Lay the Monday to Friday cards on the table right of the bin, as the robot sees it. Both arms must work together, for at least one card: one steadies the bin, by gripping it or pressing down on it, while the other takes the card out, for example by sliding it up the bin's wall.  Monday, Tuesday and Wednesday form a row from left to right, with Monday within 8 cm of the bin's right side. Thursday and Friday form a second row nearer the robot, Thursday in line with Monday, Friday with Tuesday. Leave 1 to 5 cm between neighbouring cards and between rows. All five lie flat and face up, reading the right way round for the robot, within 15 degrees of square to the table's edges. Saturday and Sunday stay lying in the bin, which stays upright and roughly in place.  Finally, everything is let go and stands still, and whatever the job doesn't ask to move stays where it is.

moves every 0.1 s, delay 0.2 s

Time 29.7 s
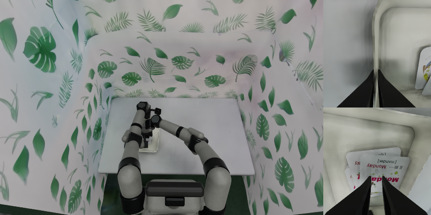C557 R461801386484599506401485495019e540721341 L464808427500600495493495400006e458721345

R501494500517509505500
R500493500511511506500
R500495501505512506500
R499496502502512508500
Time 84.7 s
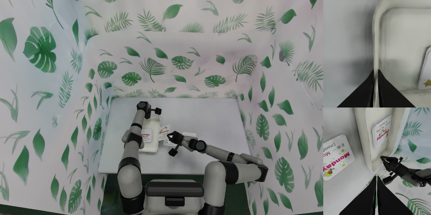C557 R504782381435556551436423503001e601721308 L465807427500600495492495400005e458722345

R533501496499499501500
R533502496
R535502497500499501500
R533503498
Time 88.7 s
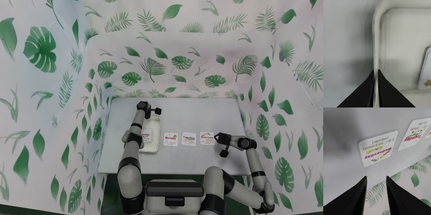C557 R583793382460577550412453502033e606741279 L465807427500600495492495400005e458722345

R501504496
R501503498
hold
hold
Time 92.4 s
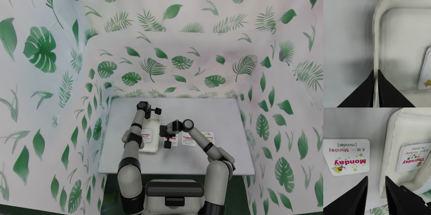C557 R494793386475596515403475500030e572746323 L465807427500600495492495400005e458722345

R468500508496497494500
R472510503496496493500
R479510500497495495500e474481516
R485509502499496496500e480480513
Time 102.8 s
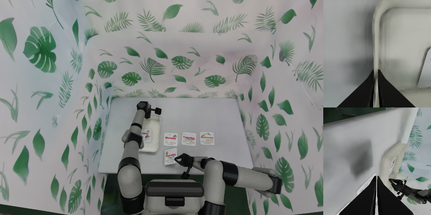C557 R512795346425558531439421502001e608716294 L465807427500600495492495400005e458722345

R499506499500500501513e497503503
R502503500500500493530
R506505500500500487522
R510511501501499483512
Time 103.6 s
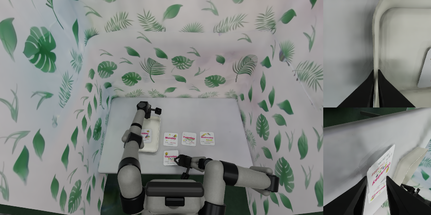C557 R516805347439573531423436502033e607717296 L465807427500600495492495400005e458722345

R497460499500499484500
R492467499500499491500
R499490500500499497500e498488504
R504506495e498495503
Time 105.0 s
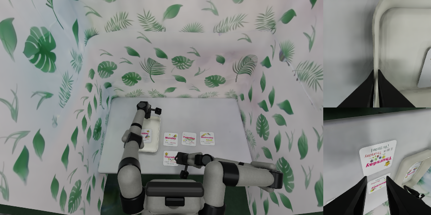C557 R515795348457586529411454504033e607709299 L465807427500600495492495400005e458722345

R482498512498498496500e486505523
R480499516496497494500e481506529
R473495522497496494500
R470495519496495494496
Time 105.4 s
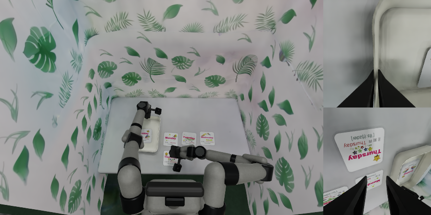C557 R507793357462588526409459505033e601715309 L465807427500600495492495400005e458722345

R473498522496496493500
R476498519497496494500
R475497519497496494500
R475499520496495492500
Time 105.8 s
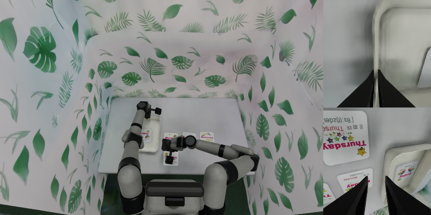C557 R496792365467592520406466504030e591720321 L465807427500600495492495400005e458722345

R479498518497496494500
R477497517497495494500
R477500519495494492500
R483499518497496494500
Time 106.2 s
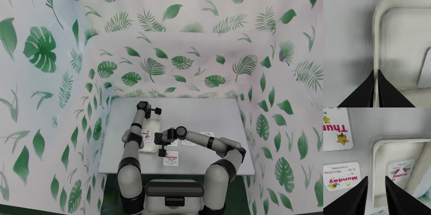C557 R487791373474596513404473502030e579722330 L465807427500600495492495400005e458722345

R480503515497494494500
R483514514496493492500
R486514516497495493500
R485510508498494495500
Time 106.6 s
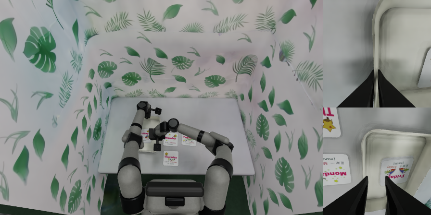C557 R480794381482598506402482498030e566723336 L465807427500600495492495400005e458722345

R491512508499495495500
R496514507499496495500
R496511504499496496500
R496509502499497497500
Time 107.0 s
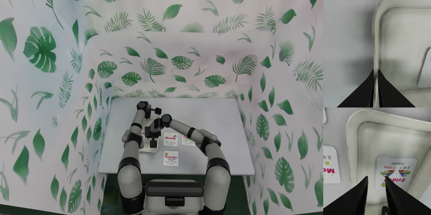C557 R475798386488599503401488493030e553724340 L465807427500600495492495400005e458722345

R496508501499497498500
R498507501499498498500
R499507500498498498500
R498506499498498499500
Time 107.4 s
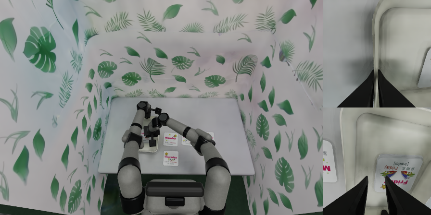C557 R474801388492600502401492491030e546724341 L465807427500600495492495400005e458722345

R499506500499498499500
R499506500499497499500
R500505499
R500503498
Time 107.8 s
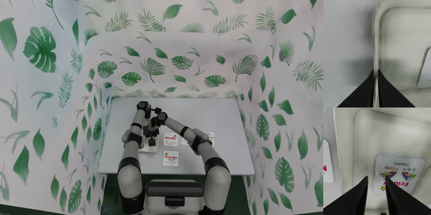C557 R474803389493600500401494490030e543724341 L465807427500600495492495400005e458722345

R500502497
R502503498
R503503498
R502503498
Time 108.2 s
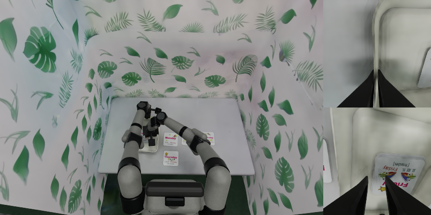C557 R473803389494600500401494489030e541724341 L465807427500600495492495400005e458722345

R502502499
R501501499
hold
hold
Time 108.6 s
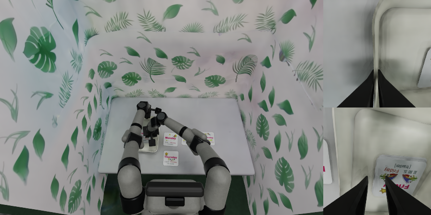C557 R473804389494600500401494488030e541724341 L465807427500600495492495400005e458722345

R497507499500500497500
R494514498501500495500
R493514497500499497500
R494510498
R497505500500500502494
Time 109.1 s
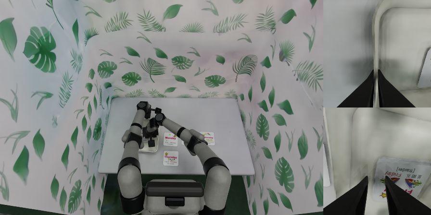C557 R473807388498600500401498488030e537724341 L465807427500600495492495400005e458722345

R499503500500500502494
R492503500499500505492
R486504501499500507500
R484505496499505504500
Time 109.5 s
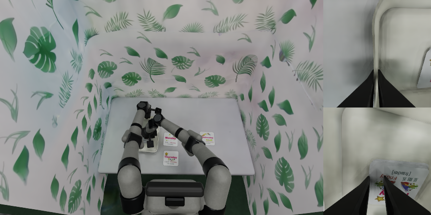C557 R470809389495600500401495487023e535725341 L465807427500600495492495400005e458722345

R482505490499508501500
R488502492499506500500
R492501493 L502499501
R495498496 L504498502
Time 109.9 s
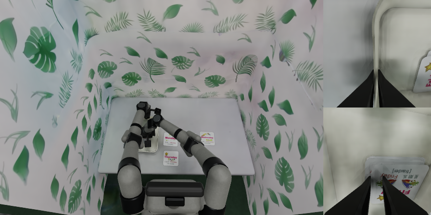C557 R466809389491600501401491494020e533726340 L464808427499600495492495400006e458722345

R497497497 L504498502
R496494498 L504498502
R496492499 L503498502
R496491500 L502499501
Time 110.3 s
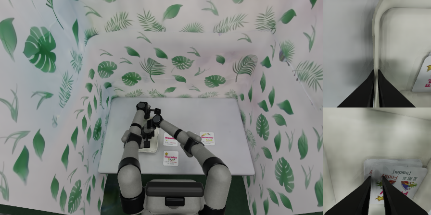C557 R465809388490599499401490495020e534726340 L463808427499600494493494400005e458722345

R496491500
R497488501504501503500
R497487500507501506500
R497488499511502507500
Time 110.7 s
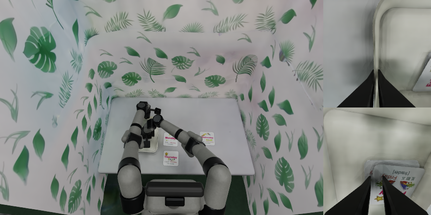C557 R465807387490599500401490495020e537727340 L464807427499600495492495400005e458722345

R497490498515503507500
R496490497516506507500
R496491497516508507500
R496494497510511506500
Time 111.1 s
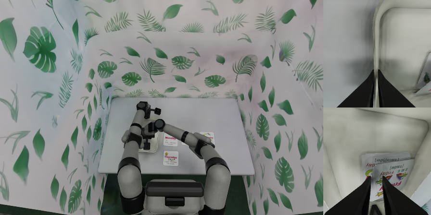C557 R464801388482597518402483496020e548730338 L464807427499600495492495400005e458722345

R496494497504512506500
R495493498501511508500
R494493497501509511500
R495494498501502514500
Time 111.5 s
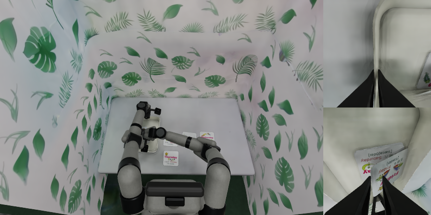C557 R463798388478592533404474507020e556734335 L464807427500600495492495400005e458722345

R499496500501496516500 L495501500
R499497500501496515500 L495501499
R497496501500499514500e511502496 L495501499
R493496499499499514494e507504496 L495501500
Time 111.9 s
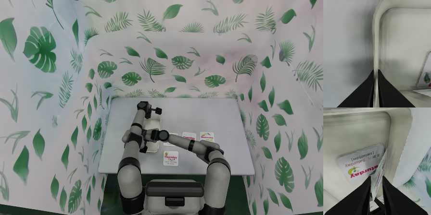C557 R459795387460585534411455507019e560737333 L466807427501600495492495400005e458722345

R493497500499500513494 L495501500
R495500499499500510490 L498502498
R497502499499500506492 L499502498
R499501500500500503494 L499501498
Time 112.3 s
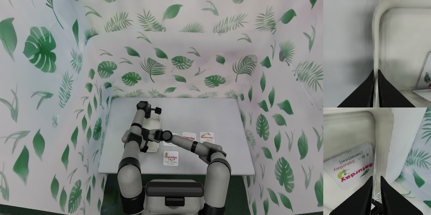C557 R456793387443575534421439505011e563739331 L465807428501600496493496400005e458722345

L499501498
R506485500500500503500
R511470499500500505500
R519464498501500507500
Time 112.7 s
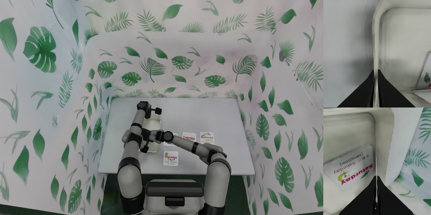C557 R456793387440573533424436505001e564739330 L465807427500600495492495400005e458722345

R526470499501501506500
R520486500500501503500
R509496502
R501498501
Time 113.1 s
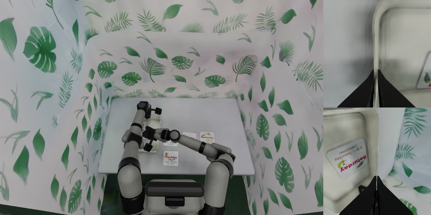C557 R463782385434568533430429505001e573737328 L465807427500600495492495400005e458722345

R499497501
R500498501
hold
hold
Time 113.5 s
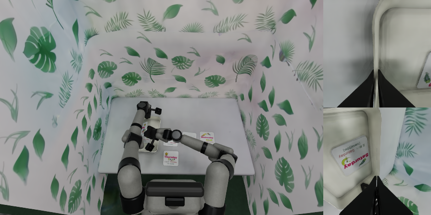C557 R464782385434568534430429505001e575736327 L465807427500600495492495400005e458722345

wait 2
R510500489500500501500
R519500477500500502500
R526502473500500502500
R529509471499500501500
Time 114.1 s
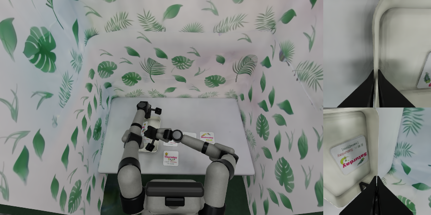C557 R465779383433566534431428503001e577735326 L465807427500600495492495400005e458722345

R530507473499501502500
R527505476
R528506476500500501500
R529504476500500502500
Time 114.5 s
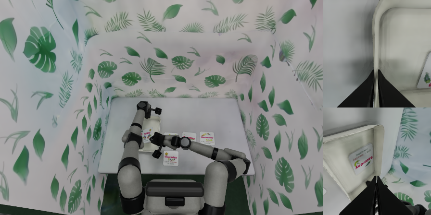C557 R475779373430563533434425503001e588732318 L465807427500600495492495400005e458722345

R527505478
R528506479499501501500 L500500500500500500514
R529505478500500502500 L500500500500500500505
R526505482e515477486
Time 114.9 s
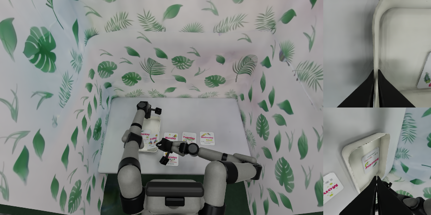C557 R485780364428562533435424502001e597726311 L465807427500600495492496400007e458722345

R528507482499500500500e514475487 L499500499499500500512
R530502484500500501500 L499500499499500500514
R526501489 L501501499499500500509
R527504486500500500500 L502495499499500500522
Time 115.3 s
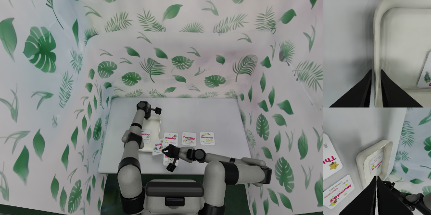C557 R495781355426559532438422503001e603718304 L465807428501600496493496400019e458722345

R529503483 L502489501500500500521e507479505
R523505486 L500489502500500501513e507480505
R526506488499499500500e503478492 L499480507502500500508
R528503486e503475491 L503480505501501500507
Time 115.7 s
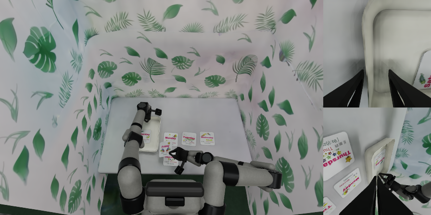C557 R506781351426558533439421502001e607710298 L464807425500600492494493400043e459719345

R525504493 L504485504501501500505
R525505497 L504484504501501500505
R527503493501499501500 L504481502
R536506494 L503474503
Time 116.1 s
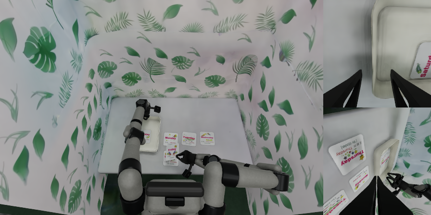C557 R514782347425557532440420502001e608702294 L464801427500600494494494400050e462711347

R540509497 L505469506
R535513499 L506479506
R534518501 L505492503
R529517503 L505499501
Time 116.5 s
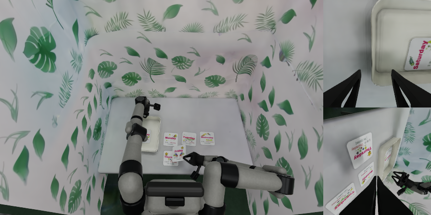C557 R527784345424556532441419502001e609698291 L463792427500600494494494400052e465703347

R525522499 L504502499
R524527500 L504501500
R519524499 L504501500
R507519496 L503501500
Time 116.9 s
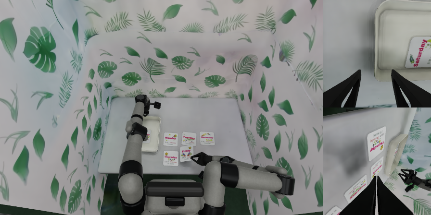C557 R539791347425557533440420501001e610698291 L464790428499600495494495400052e466701347

R503518494 L502500500
R502516490497499500513
R501510489497499500513
R503507494498499493530
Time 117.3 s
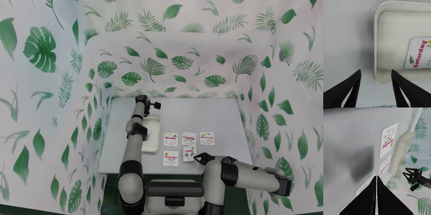C557 R543797348425556533440420500002e610704291 L464791428500600495493494400052e466702347

R507508496499499486522
R511516497499499482513
R514520499500500482500
R517516497500500483500
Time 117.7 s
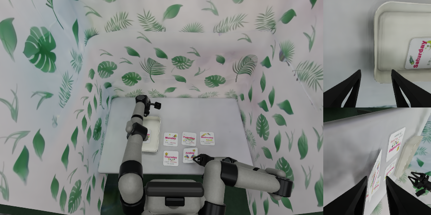C557 R545800347431565532432427501032e611704290 L464791428500600495493495400052e466702347

R518507498500500484500
R516486501501500487500
R512471500501500490500
R509466499500500492500
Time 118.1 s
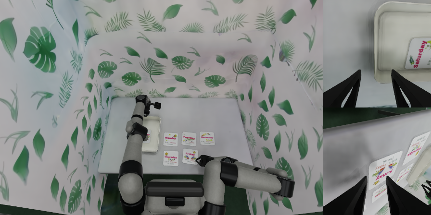C557 R551804346446578531418443502033e611700289 L464791428500600495493495400052e466702347

R508467500499500492508
R504468500499500493508
R502470501499500494505
R503483499499500495500
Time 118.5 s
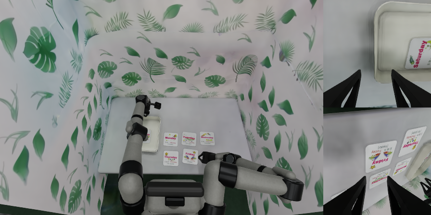C557 R553791347454583532413451501038e610688285 L464791428500600495493495400052e466702347

R503486501499500496520
R501486502499500497520
R500485503500500497511
R501488503500500497500
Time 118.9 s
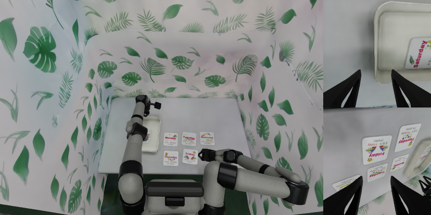C557 R553783348458585531411455502053e609682282 L464791428500600495493495400052e466702347

R501490502
R502492502500499497500
R502494501
R501495500
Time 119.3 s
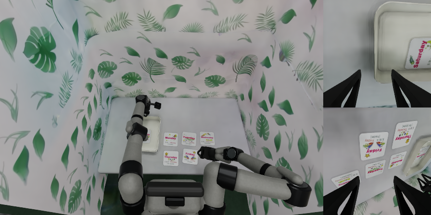C557 R552778349460586531410457503059e608679280 L464791428500600495493495400052e466702347

R501496500
R502496501
R502495501500500497500
R502497501
